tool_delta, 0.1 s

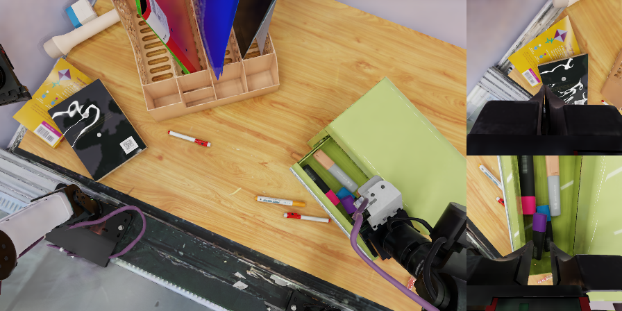R 267 608 -29, -26 83 50, 78 -13 61, 33. L -436 596 231, -15 90 40, 93 0 36, 0. Camera 749, 0 99 16, 100 0 0

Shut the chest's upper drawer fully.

R519499455479480509499 L500500500
